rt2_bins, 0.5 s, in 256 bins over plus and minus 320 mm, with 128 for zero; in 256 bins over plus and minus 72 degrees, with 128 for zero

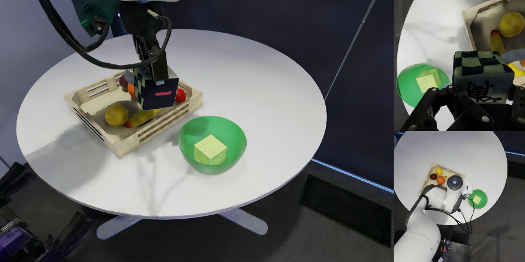R 557 -132 174, 2 -1 -100, 52 85 1, 73. Camera 246 -438 444, 60 38 -70, 54 -84 1

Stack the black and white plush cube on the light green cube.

0 126 81 123 128 128 128 159
